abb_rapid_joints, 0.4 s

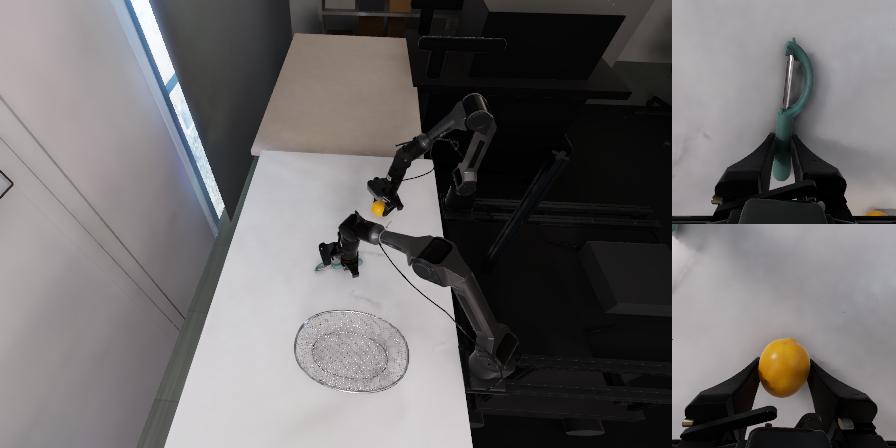R joints 7 93 -37 23 27 -49, 278 -243 30, 23 16 -96, 55 -83 -1, 56. L joints -39 135 -108 -3 62 -60, 391 4 16, 6 -5 -100, 36 -93 7, 21. Camera 371 617 1001, 5 -62 -78, -100 -9 0
T_ROB_R: MoveAbsJ [6.7,93.1,-36.7,22.7,27.1,-49.3], vmax, fine, tool0;
T_ROB_R: g_MoveTo 56.0;
T_ROB_L: MoveAbsJ [-39.0,134.8,-107.5,-3.1,61.7,-59.9], vmax, fine, tool0;
T_ROB_L: g_MoveTo 20.7;

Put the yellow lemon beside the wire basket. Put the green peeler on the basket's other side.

T_ROB_R: MoveAbsJ [6.7,91.1,-37.9,20.6,30.0,-46.9], vmax, fine, tool0;
T_ROB_R: g_MoveTo 14.6;
T_ROB_L: MoveAbsJ [-38.9,133.4,-109.1,-3.0,64.5,-59.9], vmax, fine, tool0;
T_ROB_L: g_MoveTo 0.3;
